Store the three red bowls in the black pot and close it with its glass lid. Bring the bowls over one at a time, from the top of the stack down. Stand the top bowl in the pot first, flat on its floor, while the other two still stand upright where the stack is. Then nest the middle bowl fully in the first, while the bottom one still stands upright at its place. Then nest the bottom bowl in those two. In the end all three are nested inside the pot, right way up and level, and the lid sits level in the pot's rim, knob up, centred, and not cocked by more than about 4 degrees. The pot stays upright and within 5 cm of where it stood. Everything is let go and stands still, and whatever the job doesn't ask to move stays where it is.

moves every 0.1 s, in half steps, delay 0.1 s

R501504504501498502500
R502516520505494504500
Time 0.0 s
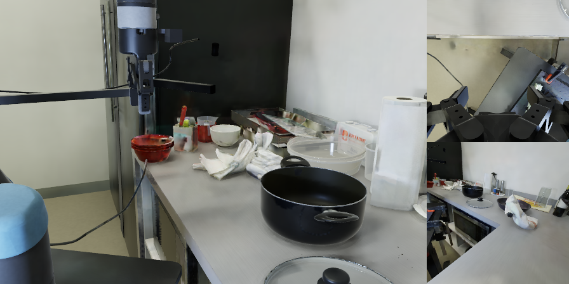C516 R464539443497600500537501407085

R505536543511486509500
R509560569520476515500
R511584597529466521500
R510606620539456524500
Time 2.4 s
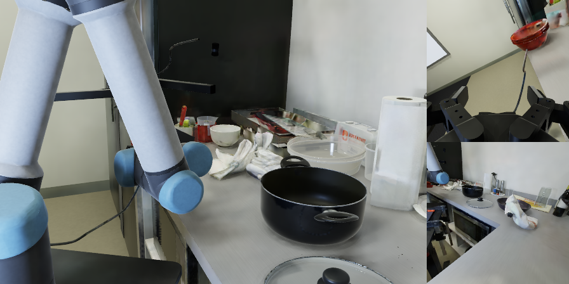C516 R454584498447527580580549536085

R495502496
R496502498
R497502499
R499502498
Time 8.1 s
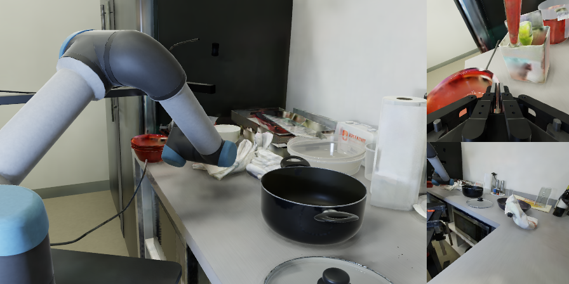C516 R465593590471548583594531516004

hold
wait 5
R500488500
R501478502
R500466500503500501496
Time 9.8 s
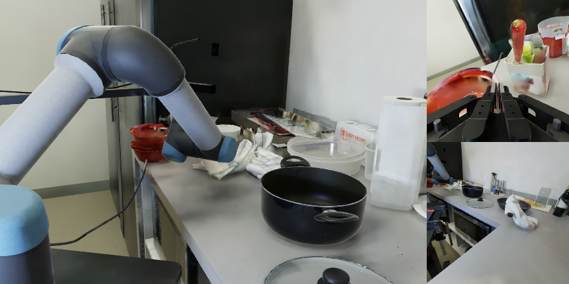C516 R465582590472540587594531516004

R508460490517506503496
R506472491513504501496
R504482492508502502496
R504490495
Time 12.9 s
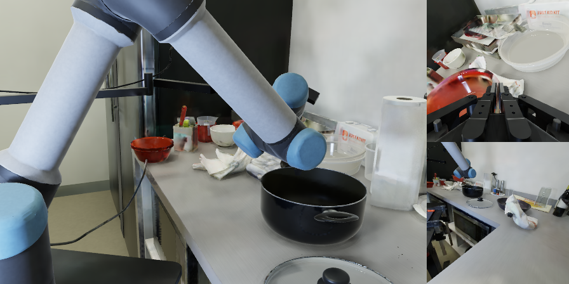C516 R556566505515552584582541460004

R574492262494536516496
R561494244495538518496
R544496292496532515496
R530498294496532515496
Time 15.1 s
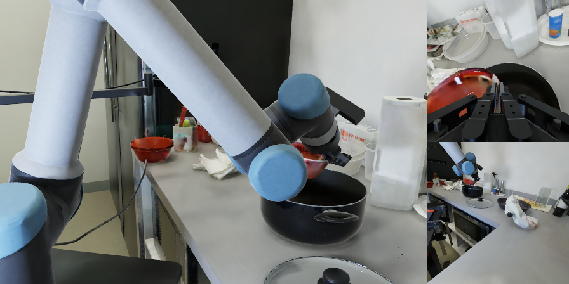C516 R568568452544559568562535429004

R509546503472524459496
R509546503473526458496
R508548504480520468496
R503550505488514479496
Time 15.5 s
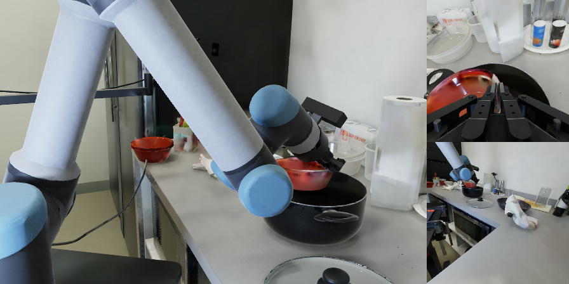C516 R569574453560557556558516420004

R501550504492508488496
R499552506497504495496
R499552506
R499552506
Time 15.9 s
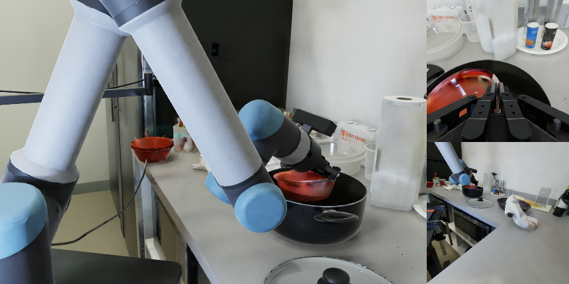C516 R570579453565556552557511418004

R499552506
R499546506
R499544506
R498542508
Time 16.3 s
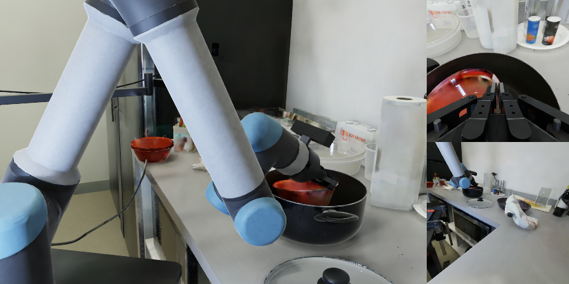C516 R570585454565556552556510418004

R497536507
R499532506
R501522504
R499514503
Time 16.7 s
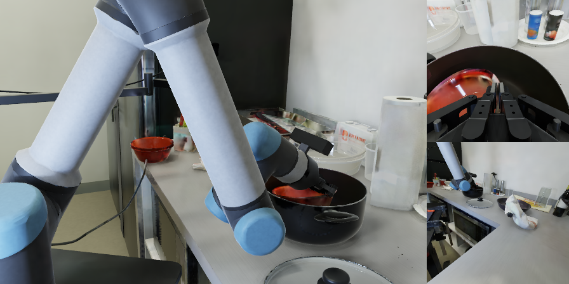C516 R569589454565556552556510418004

R501508502500500500514
R501504502500500500513
R501504502500500500513
R501502502500500500513
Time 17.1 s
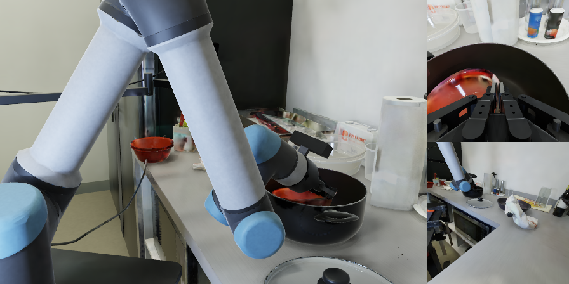C516 R569590454565556552556510418009

hold
hold
hold
hold
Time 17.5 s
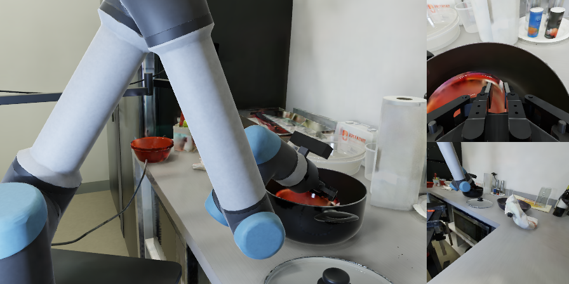C516 R569590454565556552556510418017

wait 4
R500488500500500500504
R500476500
R500464500
R500456500
R500456500
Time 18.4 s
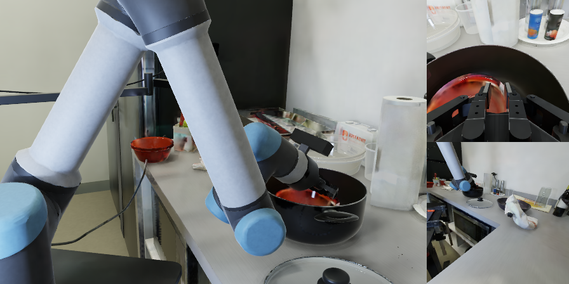C516 R569588454565556552556510418021

R492458496503494505500
R485460489504490509500
R477464482507484514500
R474468479509482516500
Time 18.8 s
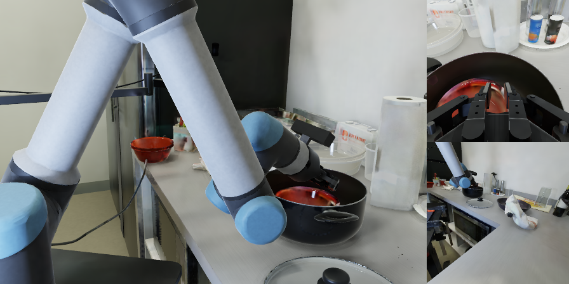C516 R569583454562557554558513420021

R471470476508480519500
R469470476509480520500
R467470474509478520500
R469472476509480520500
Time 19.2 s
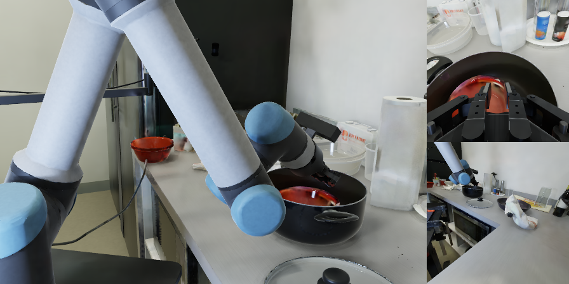C516 R566579451553559561563520425021

R469472476509480520500
R467472474509480520500
R467470474510478522500
R469472476511480519500
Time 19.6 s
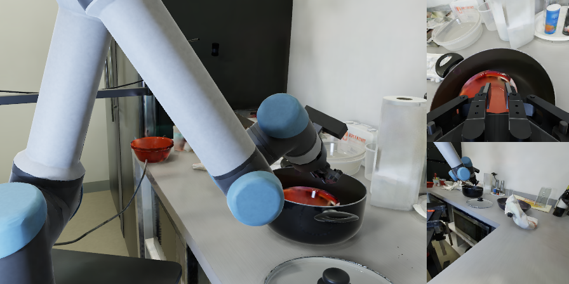C516 R562576448542561567567528432021

R476478483507486514500
R484482487506490508500
R492488491503494505500
R497492495
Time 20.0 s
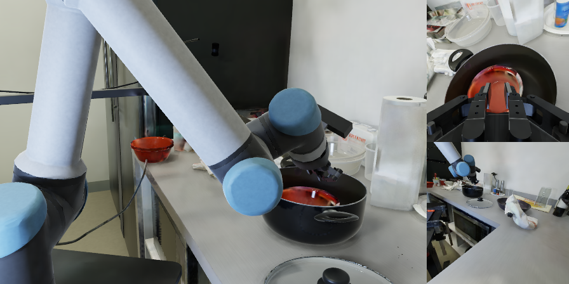C516 R559574447534561571570535437021

R498494497
R501496497
R501496497
hold
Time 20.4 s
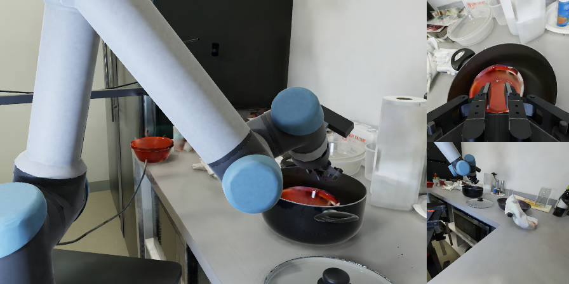C516 R559573446533561572570535438021

hold
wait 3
R500500514
R501500548501494497500
R503502603501486494500
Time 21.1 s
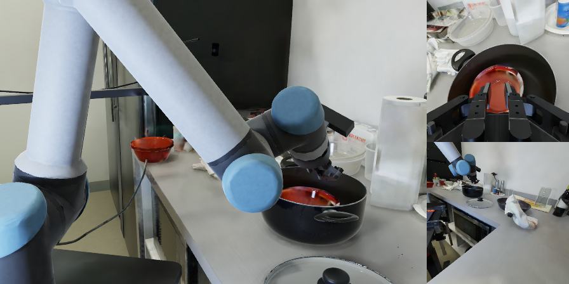C516 R559573447533561572570535438021

R496504670503476493500
R481508744503464491500
R479508709503470493500
R452514762506464491500
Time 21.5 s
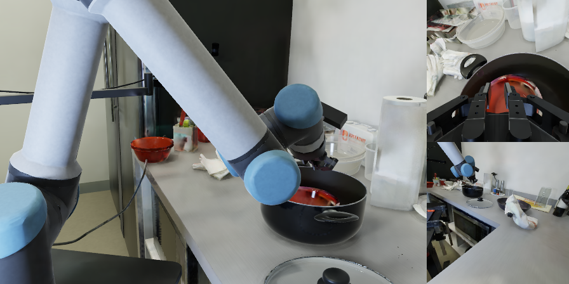C516 R559573467527559576577533446021

R458514699505472494500
R421520759507464493500
R432518700505472494500
R384528768508464494500
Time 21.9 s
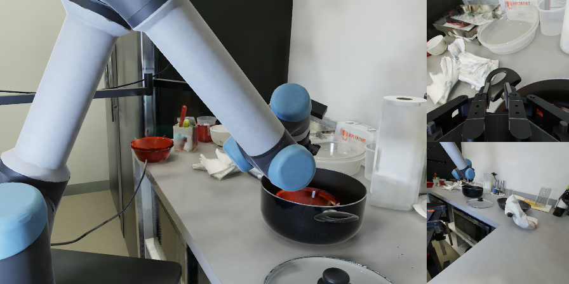C516 R553574495519556580585532458021

R403524708507472495500
R346534770511464495500
R372530708509472496500
R309540759512464496500
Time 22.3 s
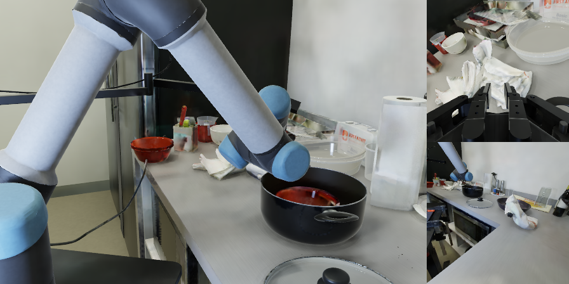C516 R539576523509553584591531471021

R345534697509472496500
R283542735512464496500
R326536677509472499500
R268544702512466499500
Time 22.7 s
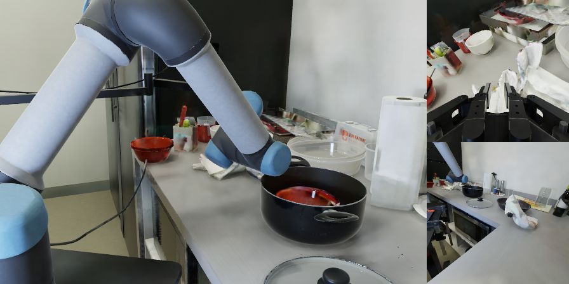C516 R518580550499549587594530485021

R317536651510474500500
R273544664510470500500
R325536619508478502500
R296540624508476502500
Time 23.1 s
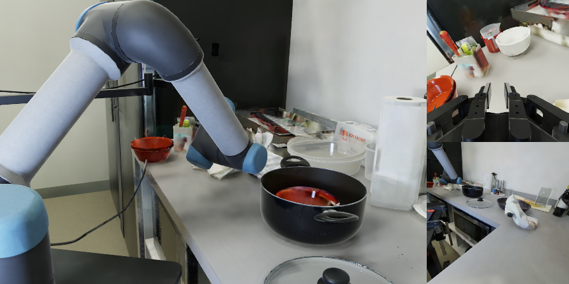C516 R494584569488545589595530497021

R297540611508476502500
R322536591508480502500
R369528564506486501500
R417520538504492502500
